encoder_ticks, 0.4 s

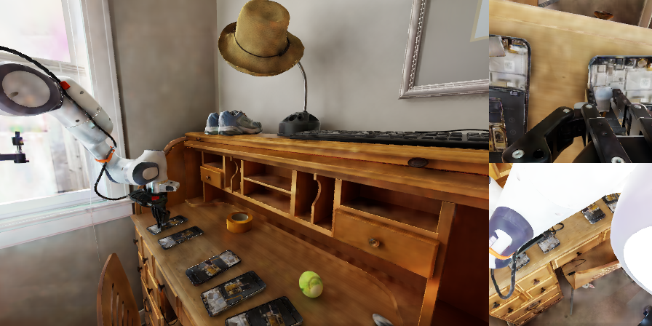R joints 10 45 4 -97 -4 143 18, 655 154 193, 1 -1 -100, 4 100 -1, 20. Camera 232 -642 638, 78 60 -19, 61 -79 0
2158,2556,2093,943,2000,3673,2253,20

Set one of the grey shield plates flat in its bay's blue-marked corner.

2157,2547,2096,933,2012,3667,2240,0
